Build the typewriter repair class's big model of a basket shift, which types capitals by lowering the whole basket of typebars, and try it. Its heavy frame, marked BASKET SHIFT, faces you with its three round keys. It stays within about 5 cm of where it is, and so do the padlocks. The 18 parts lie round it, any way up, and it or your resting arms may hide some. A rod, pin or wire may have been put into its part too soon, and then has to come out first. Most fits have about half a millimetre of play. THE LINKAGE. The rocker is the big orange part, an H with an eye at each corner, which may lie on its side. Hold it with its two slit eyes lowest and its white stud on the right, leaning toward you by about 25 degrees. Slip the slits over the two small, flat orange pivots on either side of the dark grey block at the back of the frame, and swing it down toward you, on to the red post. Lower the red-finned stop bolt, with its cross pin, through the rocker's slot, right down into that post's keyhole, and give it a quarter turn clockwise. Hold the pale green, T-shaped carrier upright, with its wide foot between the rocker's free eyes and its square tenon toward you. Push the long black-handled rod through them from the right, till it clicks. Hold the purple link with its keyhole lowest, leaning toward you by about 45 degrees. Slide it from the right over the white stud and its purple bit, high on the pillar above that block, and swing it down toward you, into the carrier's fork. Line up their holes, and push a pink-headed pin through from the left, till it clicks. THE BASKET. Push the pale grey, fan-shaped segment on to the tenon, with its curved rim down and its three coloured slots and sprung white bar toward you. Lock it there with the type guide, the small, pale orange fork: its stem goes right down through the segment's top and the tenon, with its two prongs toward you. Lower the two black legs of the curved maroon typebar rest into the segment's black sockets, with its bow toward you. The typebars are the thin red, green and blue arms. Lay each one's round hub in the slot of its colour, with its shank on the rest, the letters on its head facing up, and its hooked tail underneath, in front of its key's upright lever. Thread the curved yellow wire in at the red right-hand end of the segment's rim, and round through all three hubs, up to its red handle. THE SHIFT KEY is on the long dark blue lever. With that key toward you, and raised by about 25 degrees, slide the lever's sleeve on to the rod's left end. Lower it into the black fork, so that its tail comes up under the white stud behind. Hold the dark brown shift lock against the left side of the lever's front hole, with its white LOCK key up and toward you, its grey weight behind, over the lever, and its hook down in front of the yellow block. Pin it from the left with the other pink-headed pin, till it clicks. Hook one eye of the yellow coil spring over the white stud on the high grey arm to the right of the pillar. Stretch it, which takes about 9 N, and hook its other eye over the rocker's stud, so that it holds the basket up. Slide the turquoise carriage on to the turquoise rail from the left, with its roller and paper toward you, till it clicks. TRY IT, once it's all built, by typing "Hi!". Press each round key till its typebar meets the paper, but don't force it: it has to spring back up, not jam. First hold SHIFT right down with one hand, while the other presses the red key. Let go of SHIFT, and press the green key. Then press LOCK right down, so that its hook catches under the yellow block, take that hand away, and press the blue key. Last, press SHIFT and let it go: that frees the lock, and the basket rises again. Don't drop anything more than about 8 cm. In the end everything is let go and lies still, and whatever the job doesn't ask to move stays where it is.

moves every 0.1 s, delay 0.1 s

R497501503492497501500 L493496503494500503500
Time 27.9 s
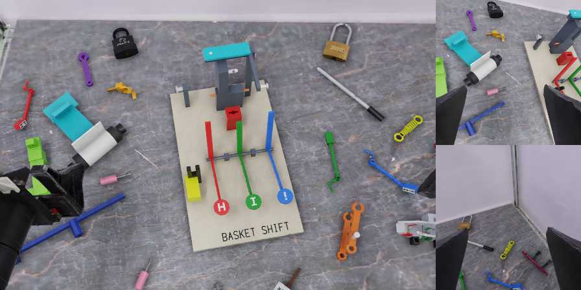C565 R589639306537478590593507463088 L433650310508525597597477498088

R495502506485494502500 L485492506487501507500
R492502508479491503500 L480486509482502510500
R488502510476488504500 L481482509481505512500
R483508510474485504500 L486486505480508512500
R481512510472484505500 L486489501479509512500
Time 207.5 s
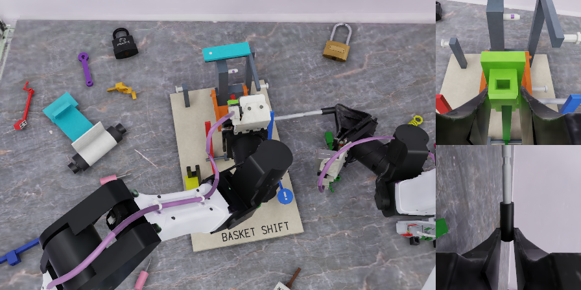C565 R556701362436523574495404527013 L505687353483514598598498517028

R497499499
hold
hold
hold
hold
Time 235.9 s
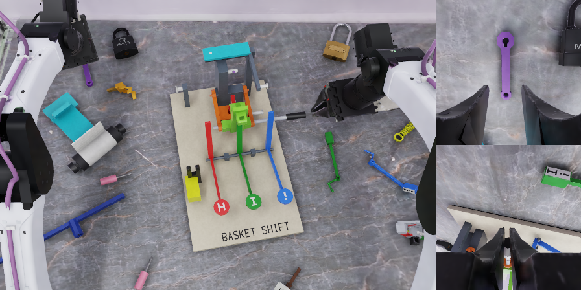C565 R548703360483596522517525405005 L416704399480579558595501531036

R486498497
R486498497
R488498497
R488498497
R486498497
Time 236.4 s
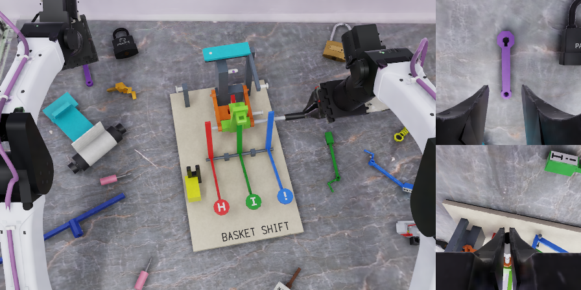C565 R544703360484596522517525405005 L416704399480579557595501531036

R484497496
R483497496
R483497496
R483497497
R484497497
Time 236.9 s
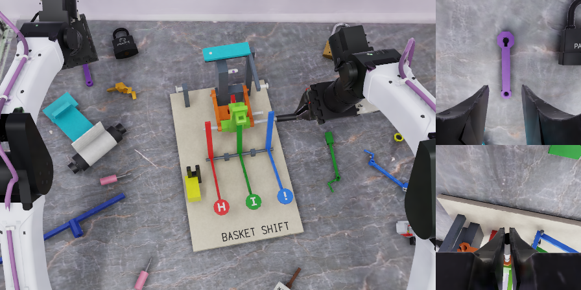C565 R539704359484596521517524404005 L416703399480579558595501531036

R484497497
R484497498
R483497498
R483497498
R483497498
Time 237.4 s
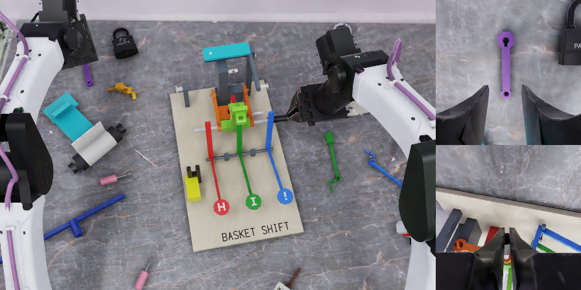C565 R534704357484597521517523404005 L416703399480579558595501531036

R483497499
R483497500
R483497500
R483497501
R478495499502499505500
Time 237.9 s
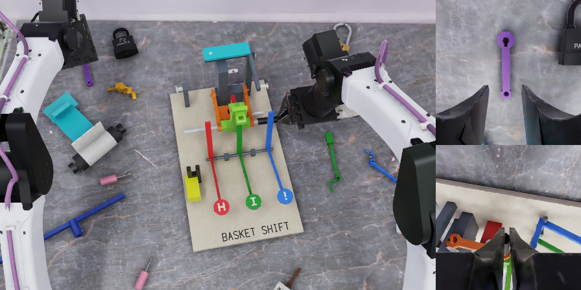C565 R529704356485597520517523404005 L416703399480579558595501531036

R473492498501497508500
R469490496501495511500
R463488494501493514500
R463488494501493513500
R464488495501493513500
R471490497501495511500
R477492499501496509500
R482493501501497508500
R483493501501498507500
R486494502502498506500
R489495502502499505500
R491495503502499504500
R494496504502500503500
R497497505502501502500
R498497505
R498497505
R498497505
R498497505
R498497505
R498497505
R498497505
R498498504
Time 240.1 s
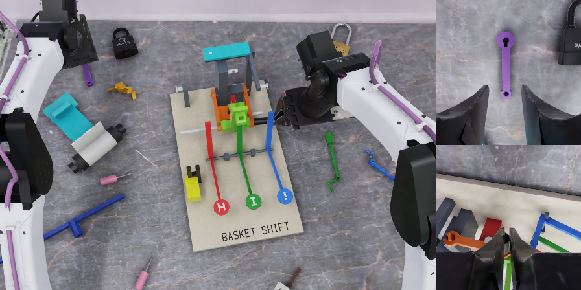C565 R528704356485597521517523404005 L416703399480579558595501531036

R498498503
R498498502
hold
hold
hold
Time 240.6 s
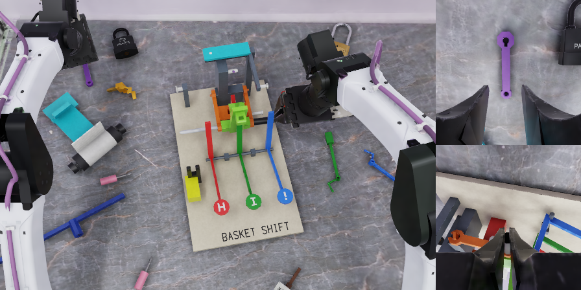C565 R528703357484596523516525405005 L416703399480579558595501531036

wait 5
R505499500
R509498500
R512498501
R512499500
R515499500
R517500500501499497500
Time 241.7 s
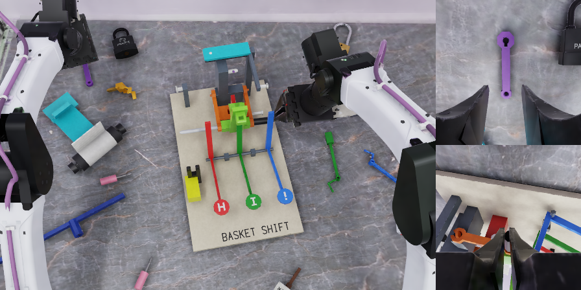C565 R528703358480595522515525404005 L416703399480579558595501531036

R518501500501498496500
R518501499500498496500
R515501498500498496500
R512501497500499496500
R510501496500499496500
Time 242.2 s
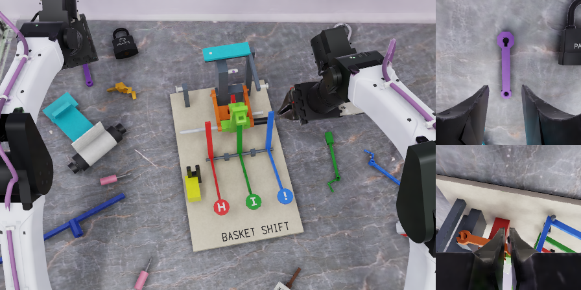C565 R531702359479595523515526405005 L416703399480579558595501531036

R509502496500499496500
R509502496500499496500
R510502496500499496500
R509502496500499496500
R509502496499500496500
R507502496499500496500
